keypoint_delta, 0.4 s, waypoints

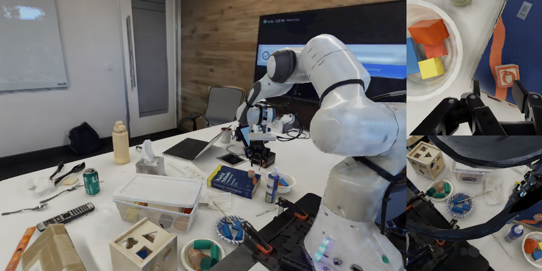R 304 555 1082, 4 97 -23, -100 5 6, 43. Camera 667, 1 35 94, 100 -4 0

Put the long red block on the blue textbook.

R554491483472478429507505515
